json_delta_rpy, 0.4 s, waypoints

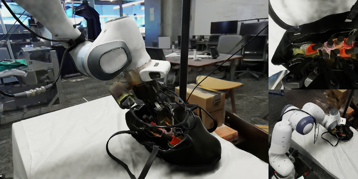R 684 -54 126, 35 -9 -93, 26 96 0, 26. Camera 319 -477 421, 51 80 -31, 84 -55 -4

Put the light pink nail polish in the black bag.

{"arm": {"position": {"x": -41.5, "y": 22.6, "z": 58.2}, "rotation": {"roll": -0.8, "pitch": -1.6, "yaw": 8.7}, "grip": 0.98}}
